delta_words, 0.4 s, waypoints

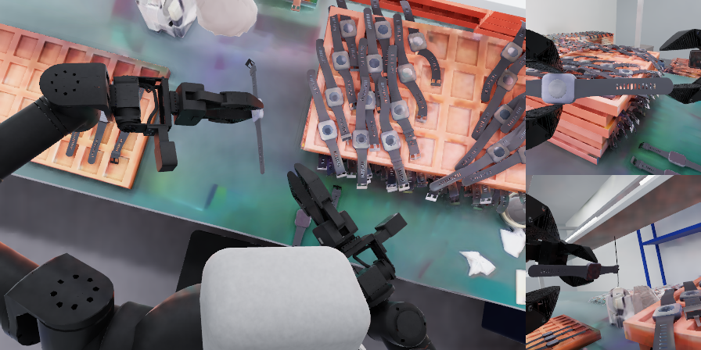R 62 827 155, -55 -1 84, -16 98 -9, 54. L -18 841 287, 90 43 7, -42 90 -11, 38. Camera 1122, 0 98 18, 100 0 0

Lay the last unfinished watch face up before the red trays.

R left 25 up 9 away 20 tipnear 2 ccw 2 tipleft 8 open 1 L right 4 up 25 near 7 tipnear 1 tipright 8 close 38
